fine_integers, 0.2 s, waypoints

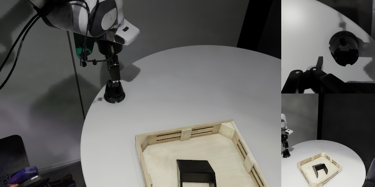R 521 301 88, -1 -1 -100, 24 97 -1, 84. Camera 272 -398 751, 32 63 -71, 89 -45 0
52052,30088,8783,-3737,-31130,131,8400

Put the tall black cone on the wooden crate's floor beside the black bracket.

51877,29977,5763,-3721,-31154,48,8400
